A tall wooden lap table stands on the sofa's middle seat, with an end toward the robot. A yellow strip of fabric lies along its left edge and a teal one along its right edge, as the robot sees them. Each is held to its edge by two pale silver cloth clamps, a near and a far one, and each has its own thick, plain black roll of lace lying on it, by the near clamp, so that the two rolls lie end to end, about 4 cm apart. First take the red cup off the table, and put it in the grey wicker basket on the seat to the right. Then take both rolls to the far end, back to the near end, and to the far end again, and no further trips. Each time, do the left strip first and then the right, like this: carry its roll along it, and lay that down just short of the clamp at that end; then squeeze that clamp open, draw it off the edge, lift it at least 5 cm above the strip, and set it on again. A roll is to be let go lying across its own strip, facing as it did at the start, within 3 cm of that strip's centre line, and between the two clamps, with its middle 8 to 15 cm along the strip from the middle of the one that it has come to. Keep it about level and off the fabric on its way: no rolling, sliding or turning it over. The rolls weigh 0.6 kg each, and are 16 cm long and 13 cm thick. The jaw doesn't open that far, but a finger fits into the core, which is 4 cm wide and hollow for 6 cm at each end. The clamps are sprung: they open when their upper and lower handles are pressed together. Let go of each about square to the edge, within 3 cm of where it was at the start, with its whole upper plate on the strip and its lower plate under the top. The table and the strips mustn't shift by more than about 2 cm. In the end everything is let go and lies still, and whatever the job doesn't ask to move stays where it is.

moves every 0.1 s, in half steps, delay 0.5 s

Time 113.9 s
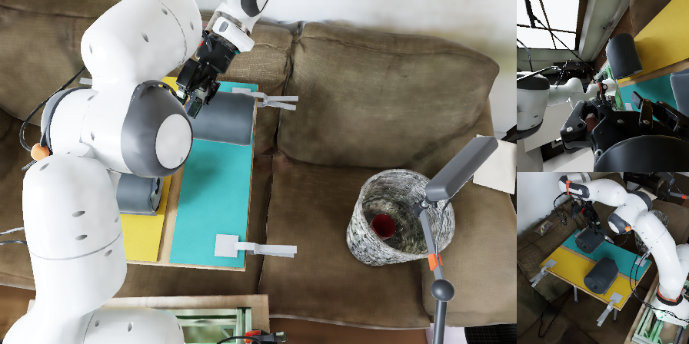C565 R473667361445545430529589535074e462610314

R625574561491576525500
R618586568490576530500
R594596577490572535500
R579602583489566542500
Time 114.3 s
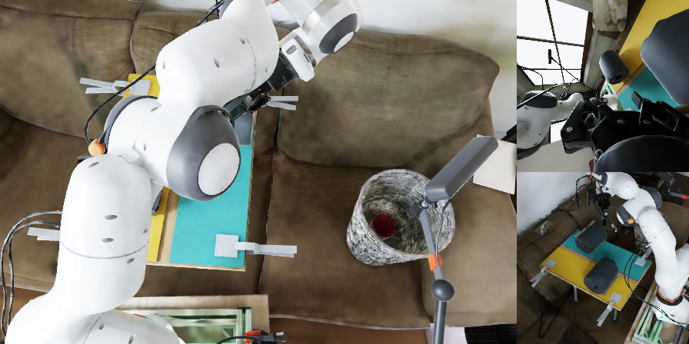C565 R494669364417540460534591523074e480614311

R555594580491554541500
R536586576493544539500
R520562564494530531500
R511542553495522523500
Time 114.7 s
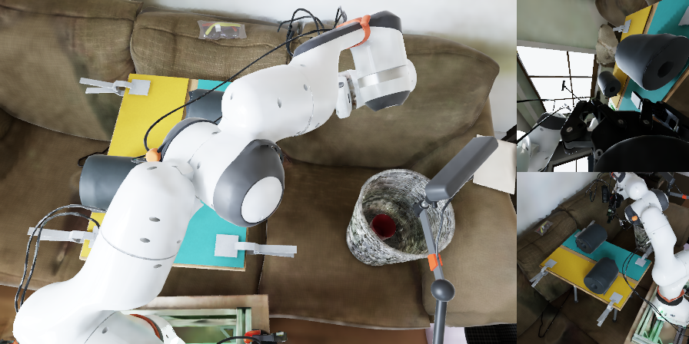C565 R511680371403525495525597508074e495625307

R511520539496514513500
R516506528495510505500
R521498522494508501500
R523496519494508501500
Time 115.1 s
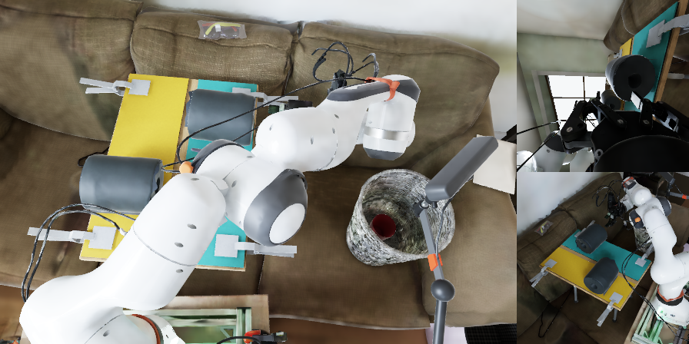C565 R515694380402504518505600502074e503637305

R522498517496508501500
R522500515496508501500
R520502512496508501500
R513502506
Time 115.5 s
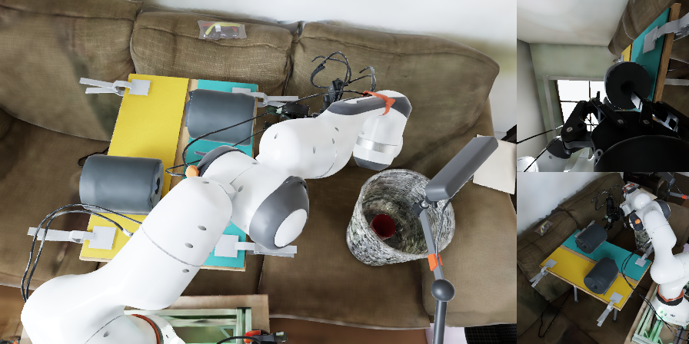C565 R514696383402499520500600502074e505642305

R504504503
R498504502
R496504502
R496502502
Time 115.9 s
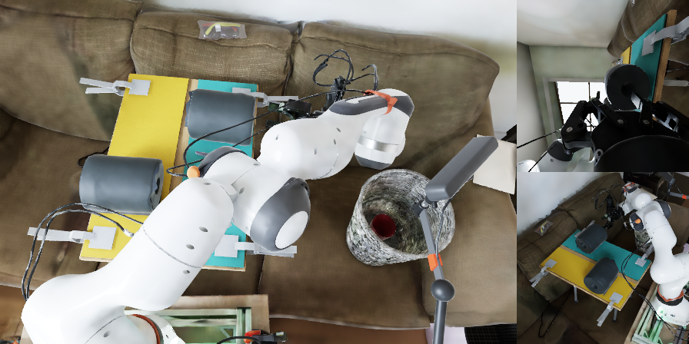C565 R516696385403500523500600501074e505642305

hold
hold
hold
R488498498500494500500
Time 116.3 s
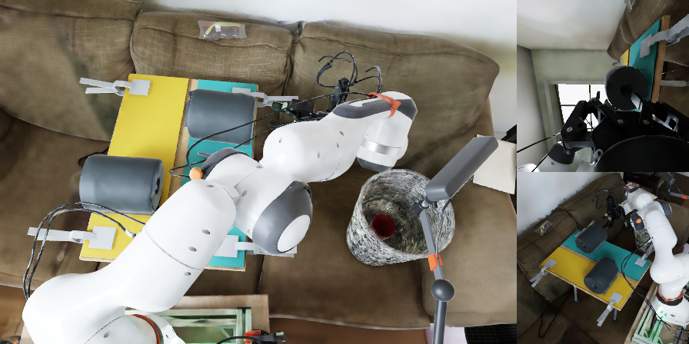C565 R517696385403500524500600500074e506642304

R477498497500492500500
R463496495500488500500
R451496492500484500500
R446496489500482500500
R444496485500482500500
R447496483500484500500
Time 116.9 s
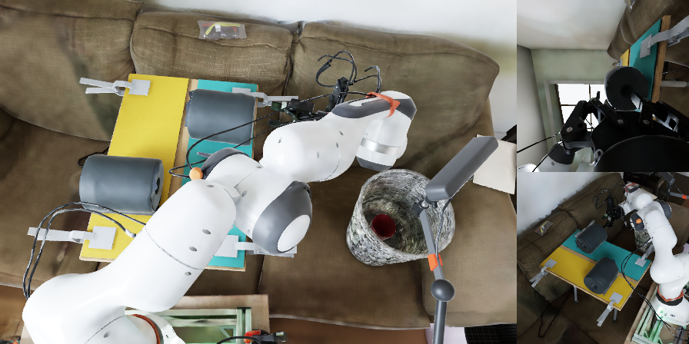C565 R516696386403500523500600500074e505642305

R449494480500486500500
R453492478502488500500
R455490476502490502500
R455488478502492502500
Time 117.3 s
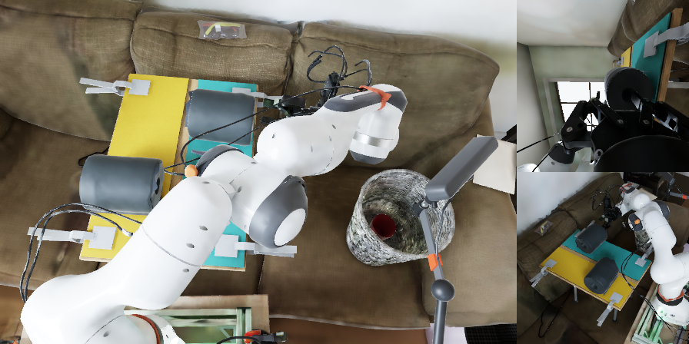C565 R510696388402500518500600500074e503642307

R455488478504492501500
R457488479504494499500
R461488479504494499500
R471488479
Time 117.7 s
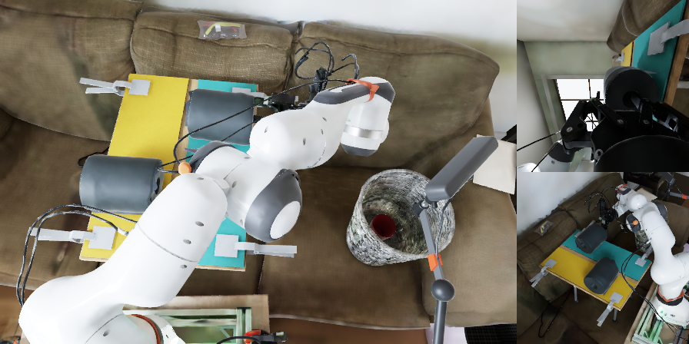C565 R504697388401500513500600498074e501642309

R481490478
R487490477
R489490477
R489490477502498498460
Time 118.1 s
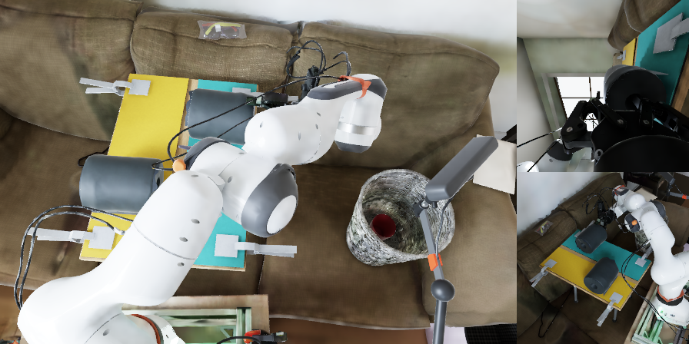C565 R500697388401499510499600499074e499641310

R489490479502498498460
R490490483502500500460
R490496487500500500460
R493502491498502502460
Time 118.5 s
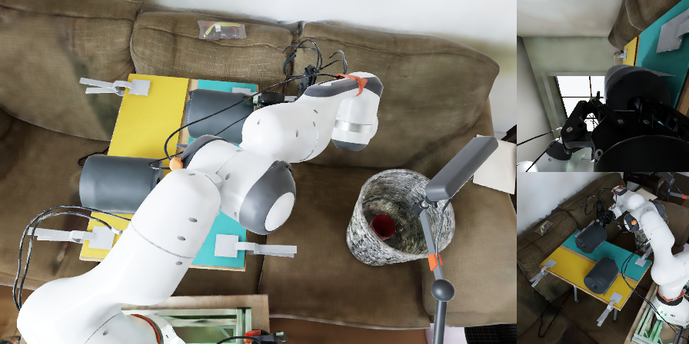C565 R499697388401499510499600499074e498640310

R493502493498502502460
R493486495498500502460
R494470499498498502460
R496458501
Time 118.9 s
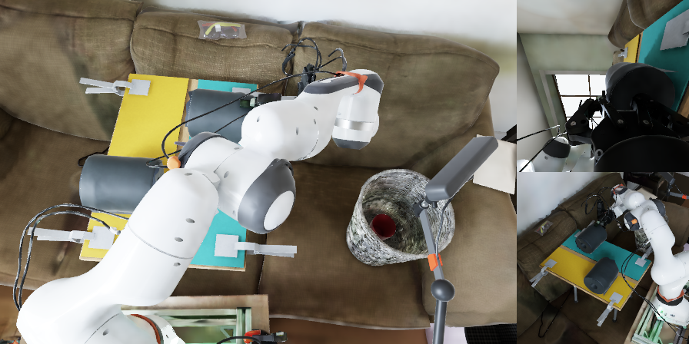C565 R498695387400501509501600501046e498637310

R501446504
R505450505
R507456505
R508466503
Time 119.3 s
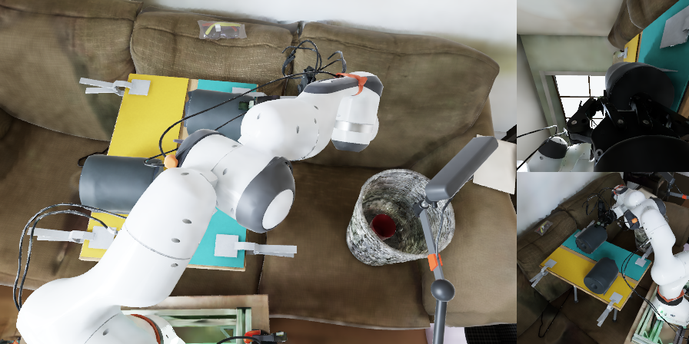C565 R498695385400500510500600500046e497635310

R508474503
R508476503
R509476505
R509476505
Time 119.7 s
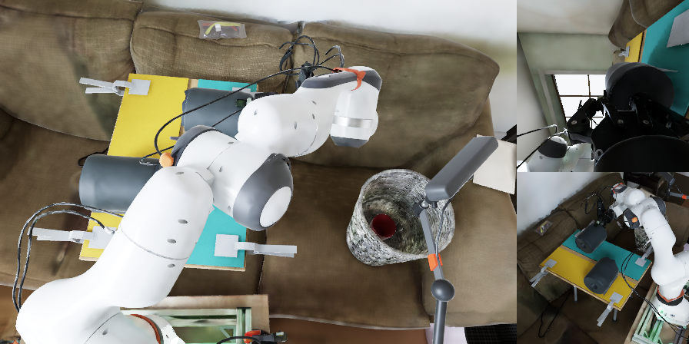C565 R496692386400501509502600501046e496632310

R508478503
R506482503
R506488501
R504494501
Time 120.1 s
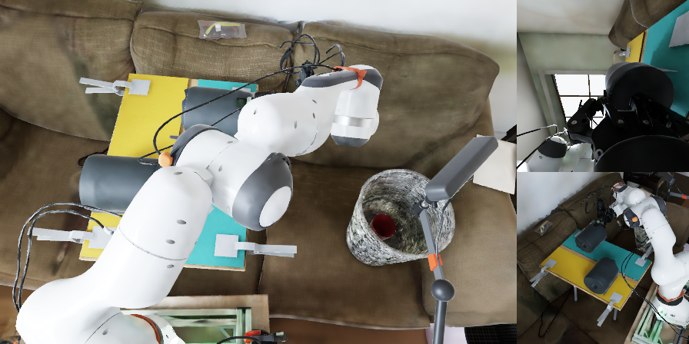C565 R497691386400501509501600500046e496631310

hold
hold
R500504502
R500506502
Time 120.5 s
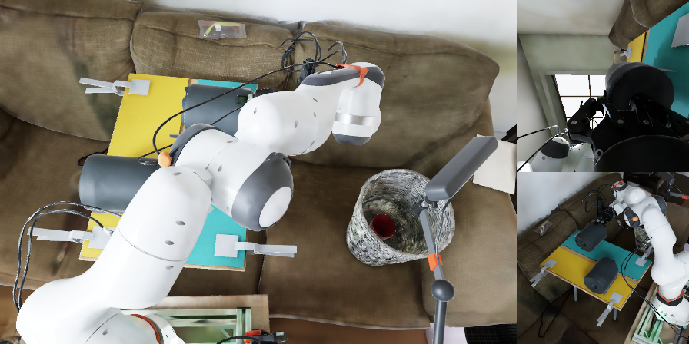C565 R497689386400501509501600499046e496631309

R500506502
R500506502
R502506502
R502506500
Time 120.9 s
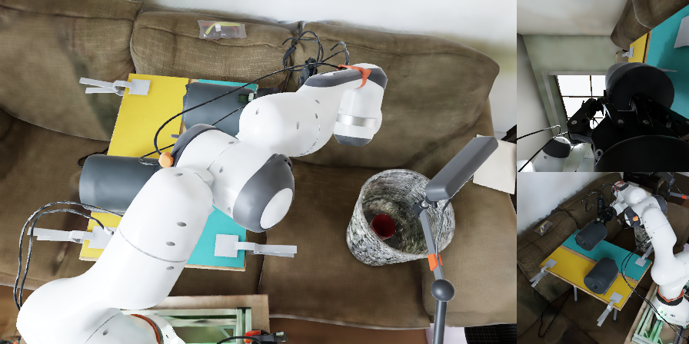C565 R497688386400500510500600500046e497631309

R502504500
hold
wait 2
R500498484
R498496468
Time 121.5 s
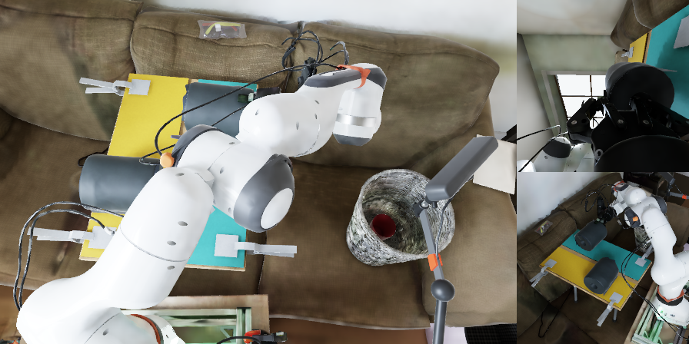C565 R497689386400500509500600500046e497631309

R495496432
R493494398
R488490362502498498490
R481480339
R476474328
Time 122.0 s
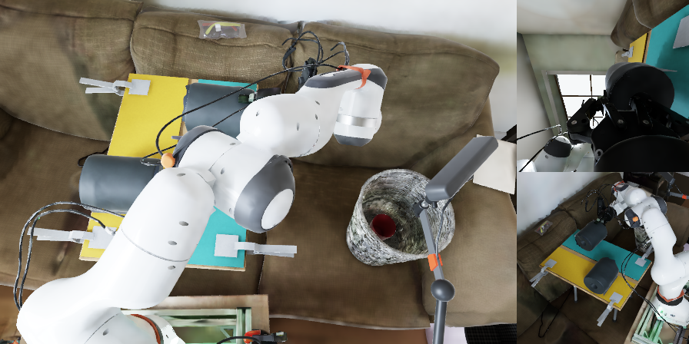C565 R498689385400499509499600500046e497631309

R469470322504500498490
R466474331
R462476342504500499490
R462488364
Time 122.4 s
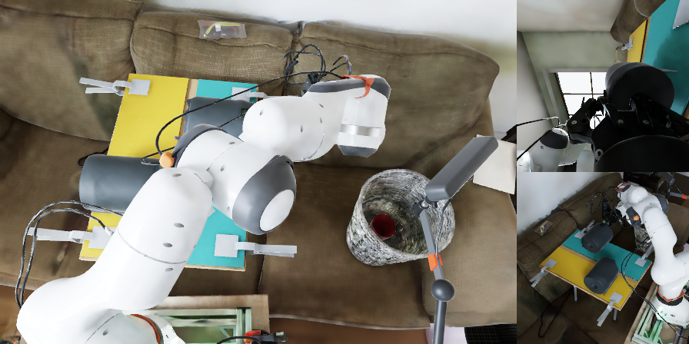C565 R500690371400499507499600498046e497626307

R463500382506498499490
R467516412506498497490
R472528435505498495490
R476532455505498495490
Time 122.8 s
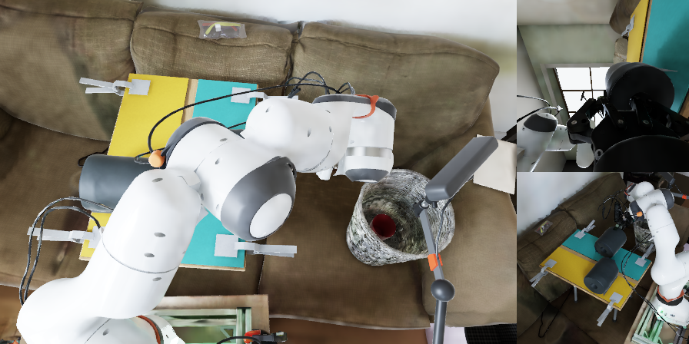C565 R500689349400499506499600497046e495616302

R480532466505498495490
R484528470505496495490
R485526474505496495490
R487518473505496495490
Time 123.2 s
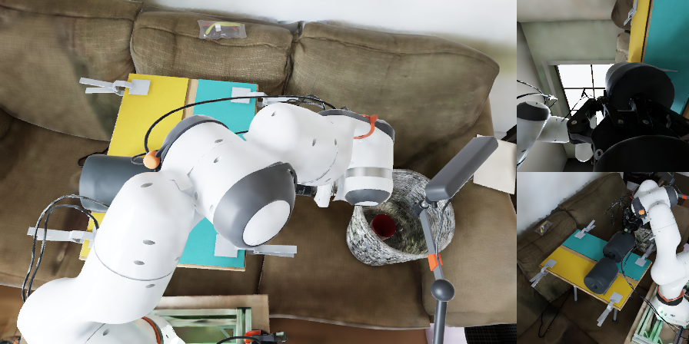C565 R498691337400497507497600497046e495612300

R487512473505496495490
R487510475505496495490
R487510475505496495490
R487510475505496495490
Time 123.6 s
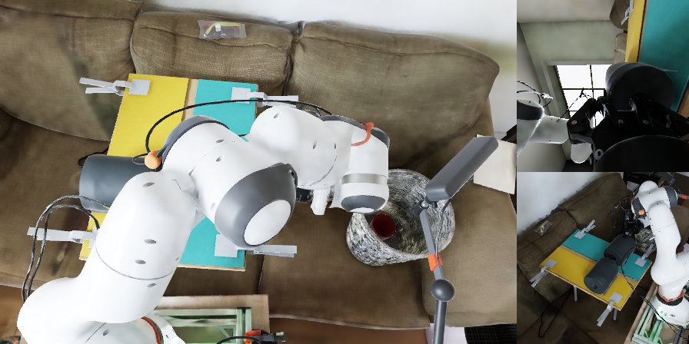C565 R497695336400498507498600498046e495613300

R487510475505496495490
R487508477503496496490
R487508479
R490506483
R492506485
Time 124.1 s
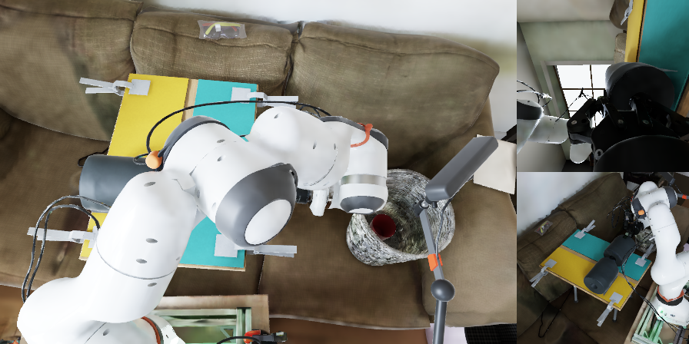C565 R497695335400498507498600499046e495613300

R492506487
R495506491
R497506492
R497506492
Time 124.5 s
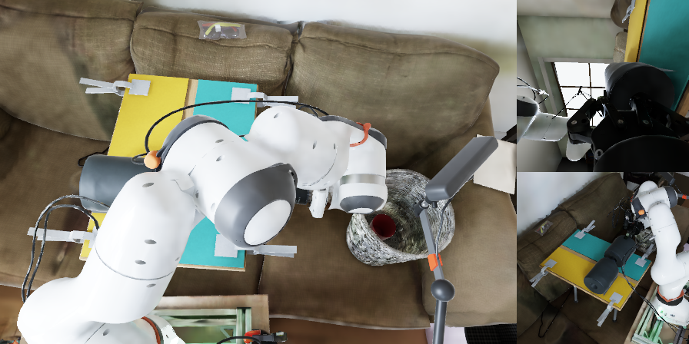C565 R496696334400499506499600502046e495613300

R497506494
R497506494
R497506494496498499528
R497506494496498499528
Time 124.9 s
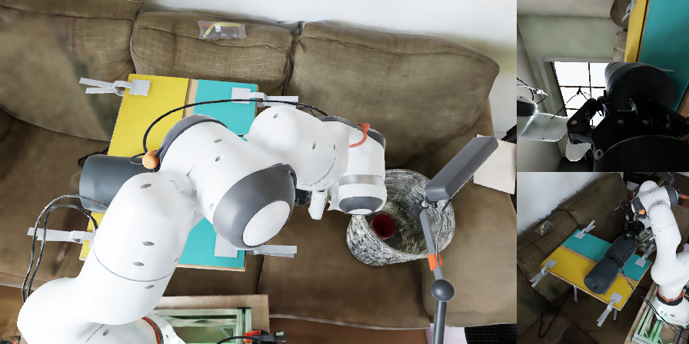C565 R496696333400499506499600501046e495612300

R497506494496498499528
R502504502498500498520
R519502508499502496511
R535500508
R559500507
